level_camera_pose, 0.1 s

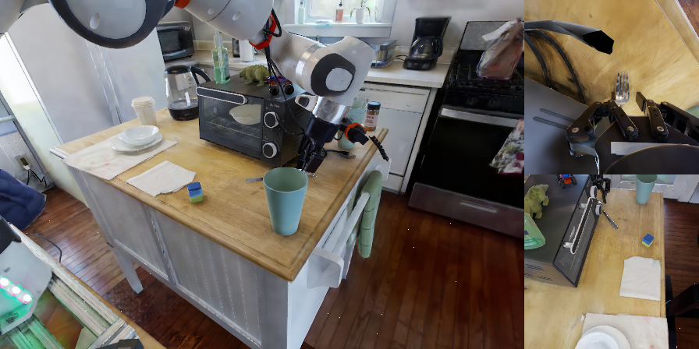R 95 395 620, -34 94 -2, 5 -1 -100, 46. Camera 413, -2 54 84, 100 4 0
R524599405466594498505499400046

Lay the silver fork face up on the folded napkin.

R524599405466594497506499400042
